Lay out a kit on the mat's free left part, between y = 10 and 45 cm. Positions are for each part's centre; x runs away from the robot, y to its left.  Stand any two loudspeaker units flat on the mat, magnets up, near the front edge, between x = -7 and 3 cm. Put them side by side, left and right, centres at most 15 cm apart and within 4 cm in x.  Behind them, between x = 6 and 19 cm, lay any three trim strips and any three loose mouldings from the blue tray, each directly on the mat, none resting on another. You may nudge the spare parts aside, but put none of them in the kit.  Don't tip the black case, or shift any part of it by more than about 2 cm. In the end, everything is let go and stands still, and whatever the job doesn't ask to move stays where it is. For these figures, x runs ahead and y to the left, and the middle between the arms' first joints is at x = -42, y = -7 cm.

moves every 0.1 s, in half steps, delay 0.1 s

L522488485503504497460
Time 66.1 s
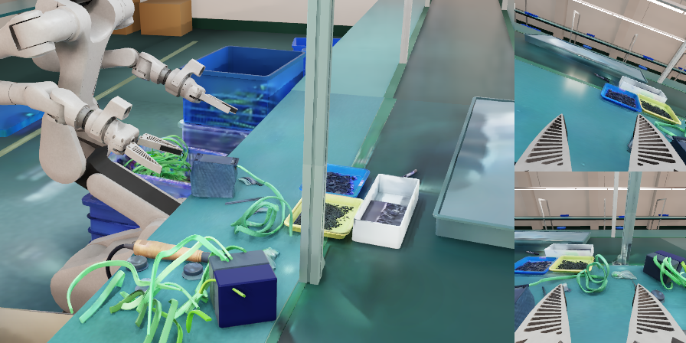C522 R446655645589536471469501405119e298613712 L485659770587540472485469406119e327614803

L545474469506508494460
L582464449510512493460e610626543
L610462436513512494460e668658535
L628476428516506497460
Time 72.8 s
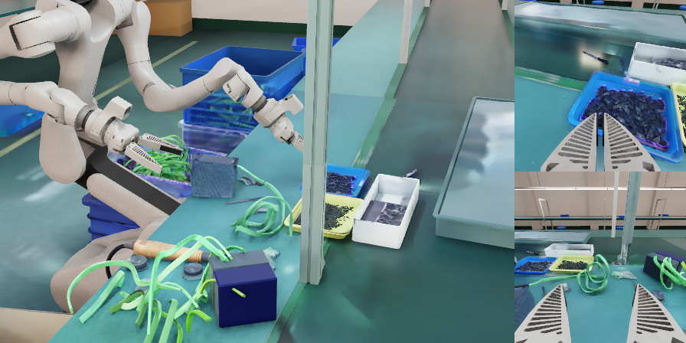C522 R446655645589536471469501405119e298613712 L550685728571571496495499400009e427647774

L421564535502510506500
L457578524501516510500
L487554519502510506500
L499532509
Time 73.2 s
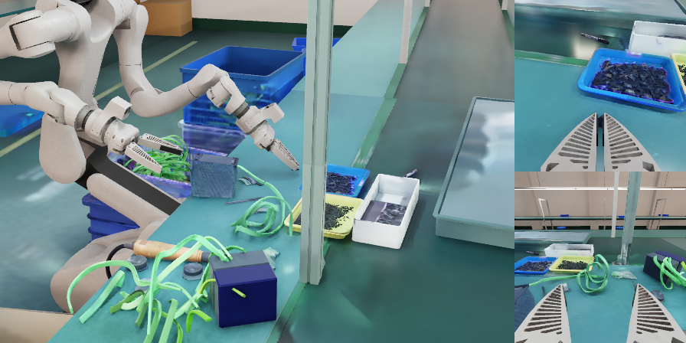C522 R446655645589536471469501405119e298613712 L536698735567574492487500401009e415653785

L504510499
hold
L503494495
L503494495
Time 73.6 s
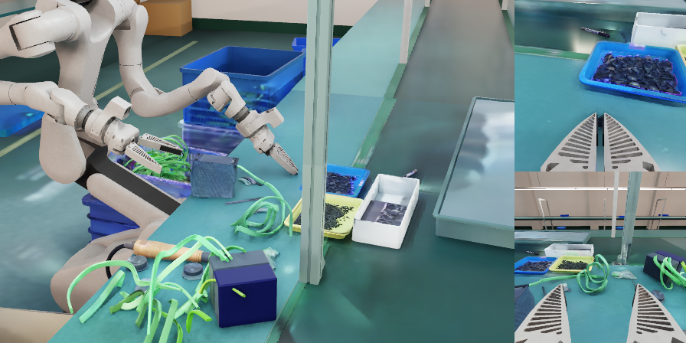C522 R446655645589536471469501405119e298613712 L536700736567574491487500401009e415653787

L503496497
L501496497
hold
hold
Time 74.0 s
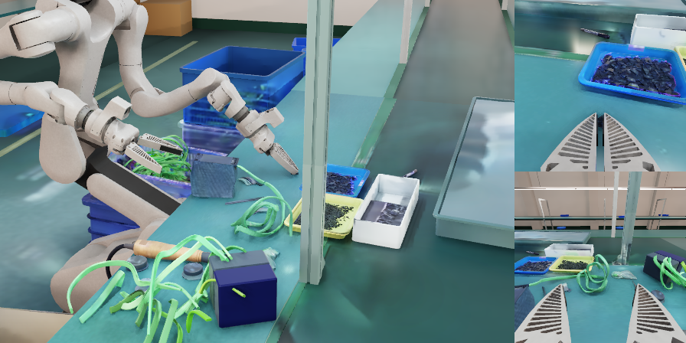C522 R446655645589536471469501405119e298613712 L536700735567574491487500401009e415653787

hold
hold
L500500500500500500514
L500500500500500500514
L506478492500500500509
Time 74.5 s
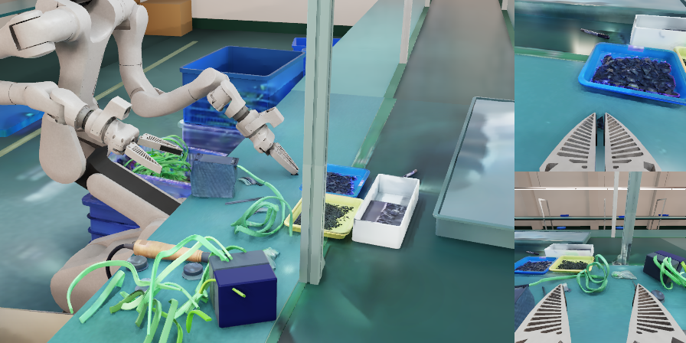C522 R446655645589536471469501405119e298613712 L536699735567574491487500401017e416653787

L510456484
L531440459499510498500
L550434434499520496500
L569452420499512496500
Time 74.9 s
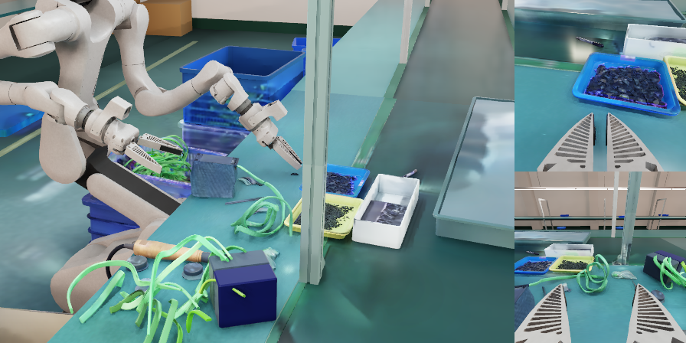C522 R446655645589536471469501405119e298613712 L540691729567573488482500402021e421650782

L579472417
L575492413499484498500
L572506416500470500500
L547510422499472503500
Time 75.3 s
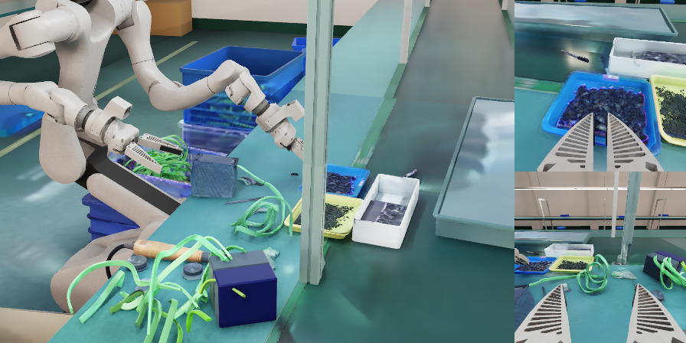C522 R446655645589536471469501405119e298613712 L554689713568573491487500401021e435643772

L531504438499480503500
L516500472501488502500
L508496491
L505498503
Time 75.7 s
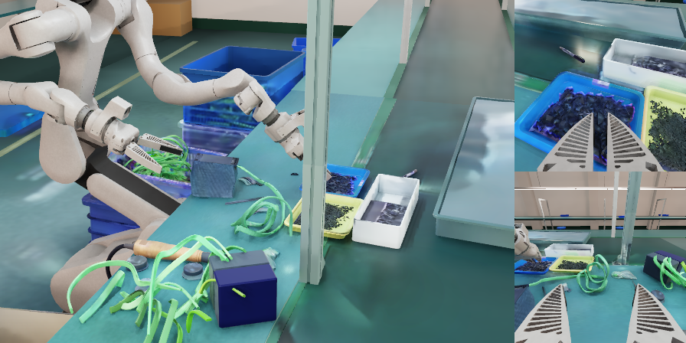C522 R446655645589536471469501405119e298613712 L559690703568574499499499400021e441634760

L504500505
L502498508
L502498508
L501500504
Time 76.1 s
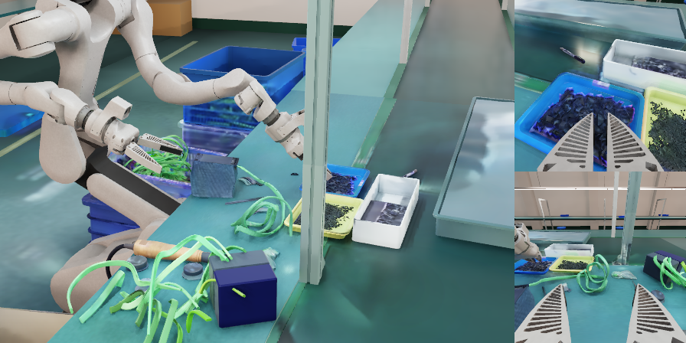C522 R446655645589536471469501405119e298613712 L560690703568574499499500400021e442634759

hold
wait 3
L506514500
L512528498
L516528499
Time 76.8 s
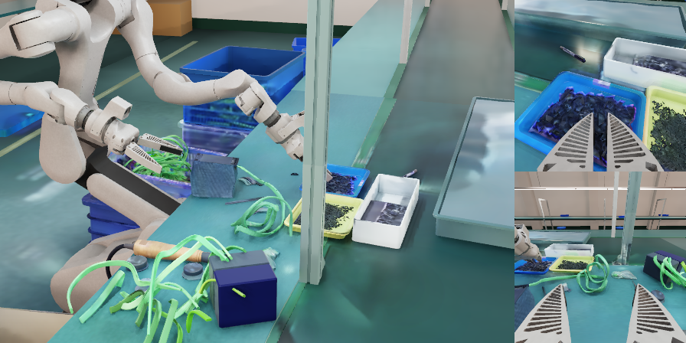C522 R446655645589536471469501405119e298613712 L560692703567574500499500400021e442634759

L516524499
L512518498
L510512499
L508508500
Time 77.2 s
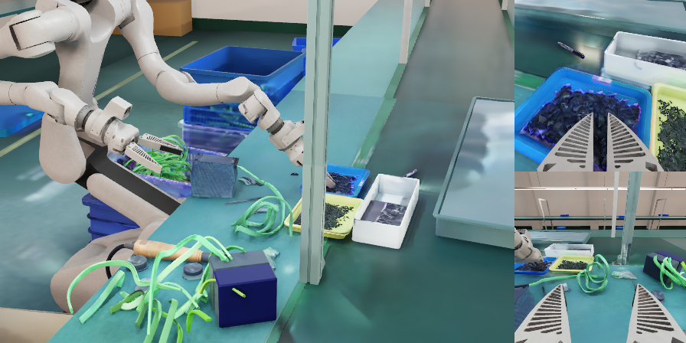C522 R446655645589536471469501405119e298613712 L562697703567574500500500400021e444632760

L506504498e511498513
L504502499e509500514
L506502505
L502502499
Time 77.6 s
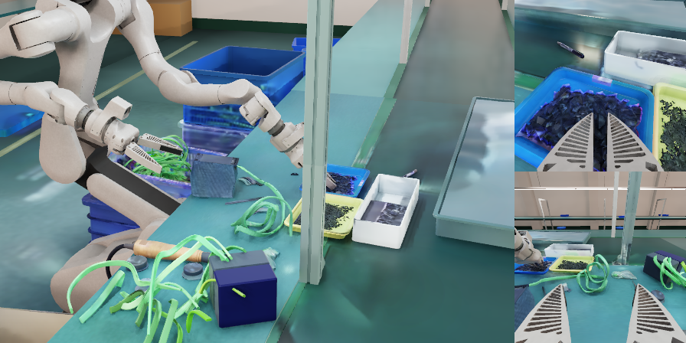C522 R446655645589536471469501405119e298613712 L563698704568574500500501400021e446632762

L501502496
L500504494
L500504494
L498504494
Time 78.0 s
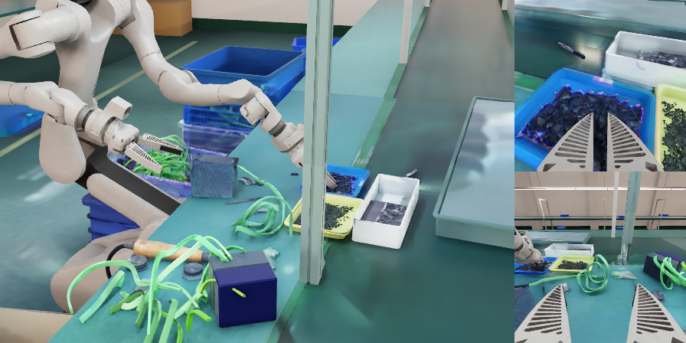C522 R446655645589536471469501405119e298613712 L564698704568573501500501400021e446632762

L496504495
L496504495
L496504495
L496504495
L497504497
L497504497
L497504497
L497504497
L497504497
L497504497
L497504497
L497504497
L497502497498502501495
L497500497498502501495
L497500497500500500491
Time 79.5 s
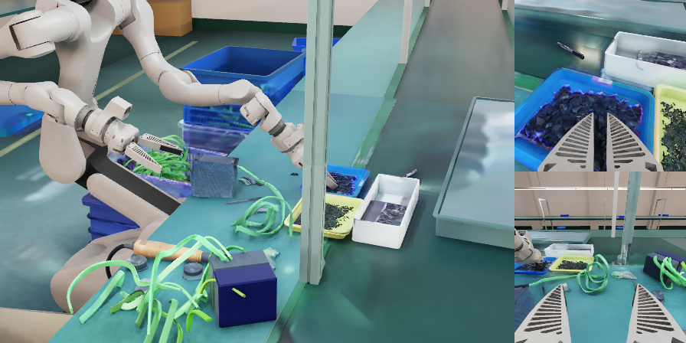C522 R446655645589536471469501405119e298613712 L564698703568573499499500400018e446632762

L497500499500500500492
L500500500500500500494
L500500500500500500495
L500500500500500500495
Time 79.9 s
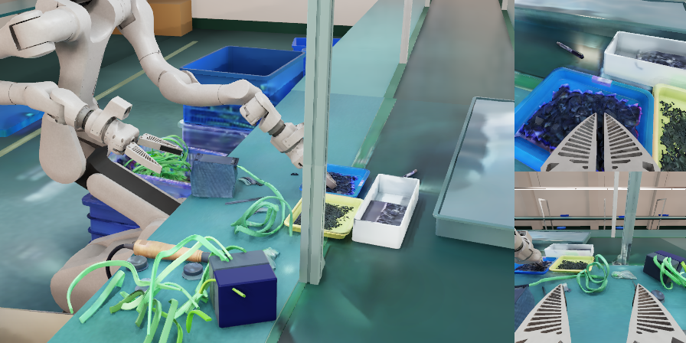C522 R446655645589536471469501405119e298613712 L564698703568573499499500400009e446632762

L492480513501502502495
L484458524501504504505
L482452562500518513500
L479454593501532523500
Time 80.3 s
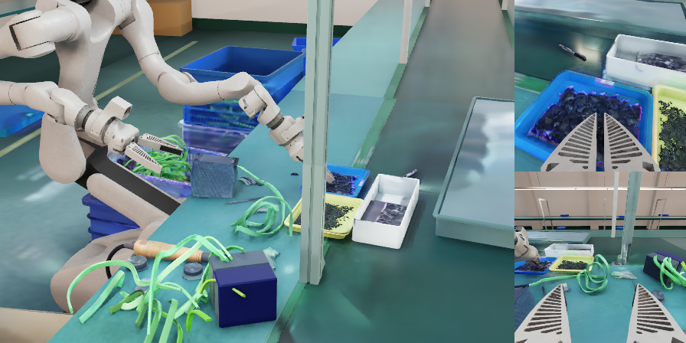C522 R446655645589536471469501405119e298613712 L561693706565576496495499400009e445634766

L472456618503532503500
L463456615498528482500
L446496628500510479500
L444520641503494482500
